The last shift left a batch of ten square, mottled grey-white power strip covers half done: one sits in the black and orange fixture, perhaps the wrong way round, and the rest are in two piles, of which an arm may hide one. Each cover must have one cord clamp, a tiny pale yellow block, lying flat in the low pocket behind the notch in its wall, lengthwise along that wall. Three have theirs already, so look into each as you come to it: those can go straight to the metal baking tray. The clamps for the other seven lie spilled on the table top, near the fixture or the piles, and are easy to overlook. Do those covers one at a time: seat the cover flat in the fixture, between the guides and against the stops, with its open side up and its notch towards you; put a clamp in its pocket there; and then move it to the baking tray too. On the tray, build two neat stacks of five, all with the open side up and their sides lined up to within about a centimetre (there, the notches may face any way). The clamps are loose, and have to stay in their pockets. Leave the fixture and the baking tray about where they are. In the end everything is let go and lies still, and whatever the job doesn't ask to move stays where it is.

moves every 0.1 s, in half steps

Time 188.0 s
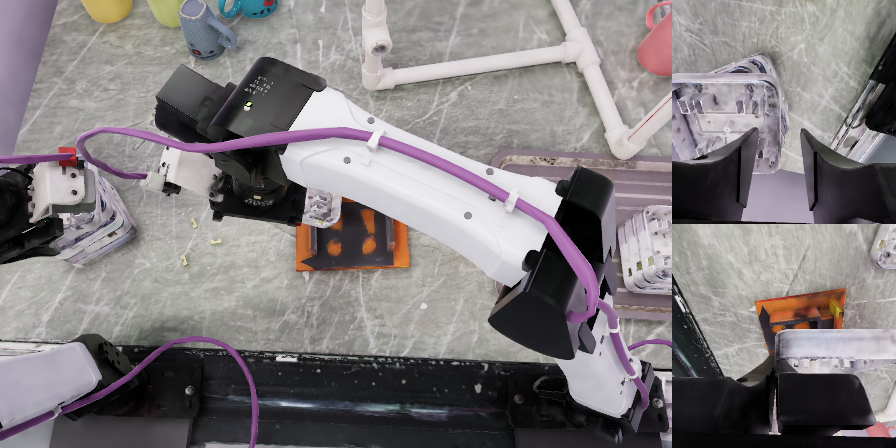C571 R479641302476597507511496599002 L407647297535593511527501404046

R430482546497538548499
R423484547499538547499
R421490551499538547499
R418498550499538547499
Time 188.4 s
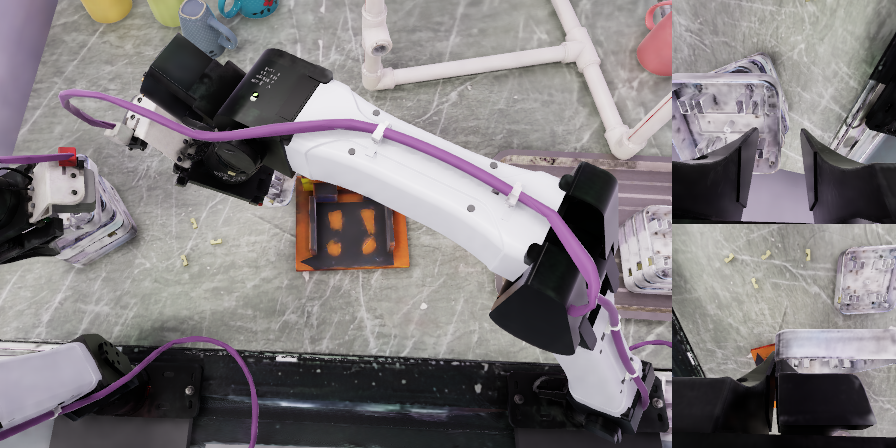C571 R464637310452586516523494597002 L407647297535593511527501404046

R416508551499536547499
R417524553498536545499
R419536556498536542499
R420546563499534539499
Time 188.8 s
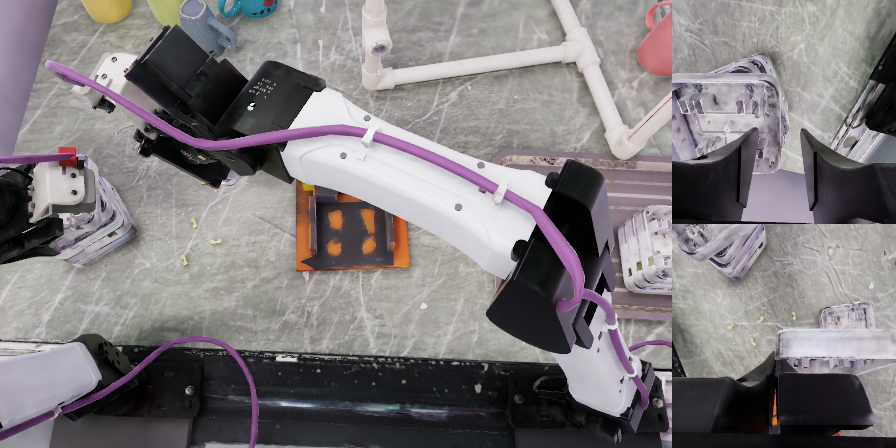C571 R449634317434570527534496594002 L407647297535593511527501404046

R422554566500534537499
R426562564501532534499
R430564560500530530499
R431564557502526529499
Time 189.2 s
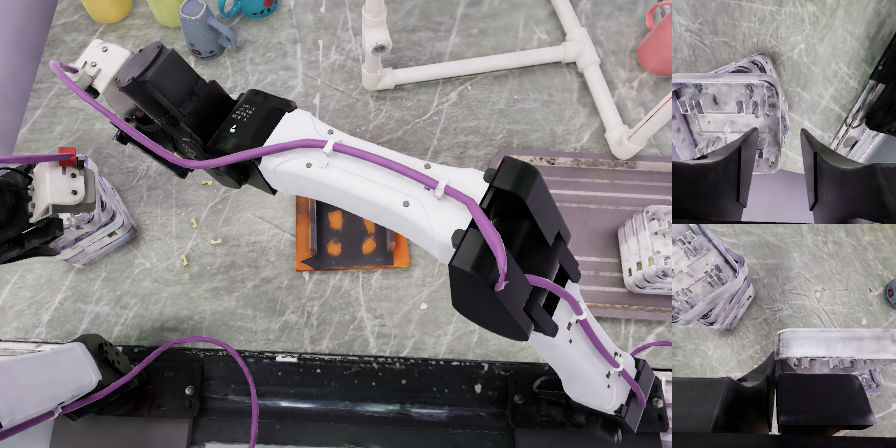C571 R436640325426556537543497590002 L407647297535593511527501404046

R430558555502524529499
R434540555503524530499
R441522554503522530499
R459510546502520524499
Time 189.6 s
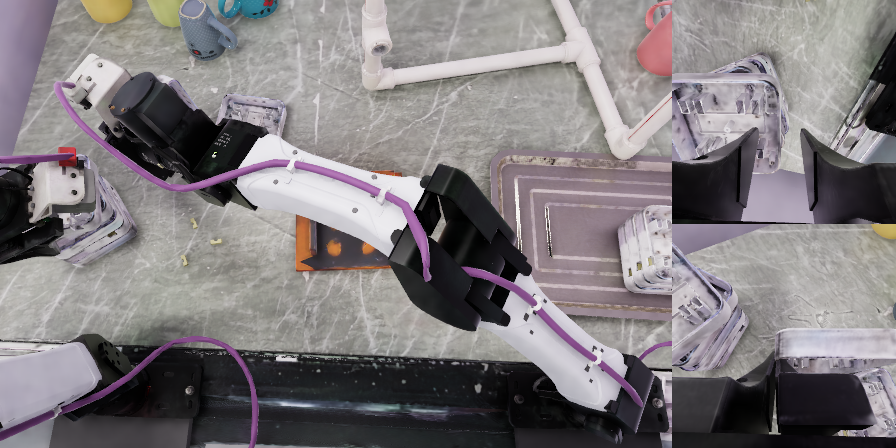C571 R425648331422545544548497588002 L407647297535593511527501404046

R471506539499518519499
R491506528495516512499
R503510521490514508499
R509516516489512504499
